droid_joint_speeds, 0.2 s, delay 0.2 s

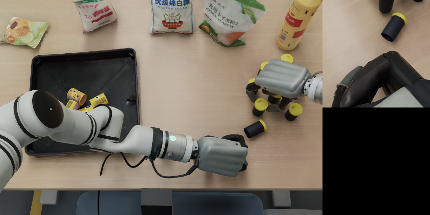R joints 47 -88 -24 -48 -102 66 23, 363 -229 53, -32 29 -90, 57 82 6, 29, tips -19 95 120, -35 120 144, -32 75 86, -48 77 74, -62 75 62. L joints -75 -126 6 -41 118 51 31, 257 -146 27, 43 -26 -86, -50 -87 1, 44, tips 4 90 125, 20 129 145, 21 76 82, 37 80 72, 54 79 61. Camera 6 -17 867, 39 3 -92, 2 -100 -3

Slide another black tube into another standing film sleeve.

[0.09, 0.26, 0.03, -0.45, 0.04, -0.05, -0.19, 0.80, 0.000, 0.000, 0.000, 0.000, 0.000, 0.000, 0.000, 0.000, 0.000, 0.000, 0.000, 0.000, 0.000, 0.000, 0.000, -0.02, 0.63, -0.27, -1.10, -0.29, -0.47, 0.44, 0.53, 0.000, 0.000, 0.000, 0.000, 0.000, 0.000, 0.000, 0.000, 0.000, 0.000, 0.000, 0.000, 0.000, 0.000, 0.000]
